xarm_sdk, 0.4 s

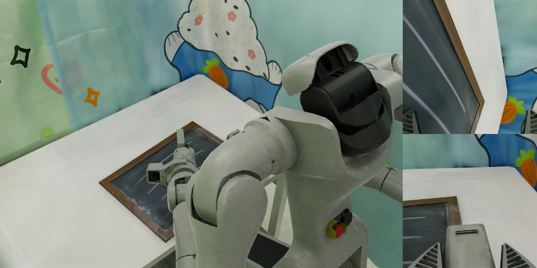R 340 -192 70, 88 -6 -47, -7 -100 0, 64. L 427 -11 68, 74 -52 -44, 36 -25 90, 117. Camera -311 523 961, 57 -47 -67, -64 -77 0
right.set_servo_cartesian([340.2, -191.6, 69.6, -179.6, -62.1, -4.4])
right.set_gripper_position(456)
left.set_servo_cartesian([427.2, -10.9, 67.7, 116.1, 0.2, 55.1])
left.set_gripper_position(831)

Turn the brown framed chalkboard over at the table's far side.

right.set_servo_cartesian([339.9, -191.7, 69.5, -179.5, -62.1, -4.5])
right.set_gripper_position(258)
left.set_servo_cartesian([395.0, 42.5, 61.8, 116.9, 0.0, 62.4])
left.set_gripper_position(844)
